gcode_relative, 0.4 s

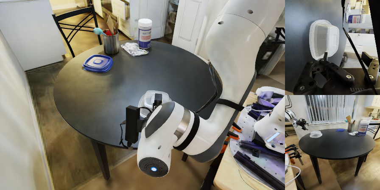R 456 277 139, 45 -80 -39, 20 -33 92, 87. Camera 242 696 641, 42 -60 -69, -80 -60 3

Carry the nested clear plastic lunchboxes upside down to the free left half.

G91 G1 X-0.3 Y0.0 Z-0.4 A0.0 B0.0 C0.0 S87.2
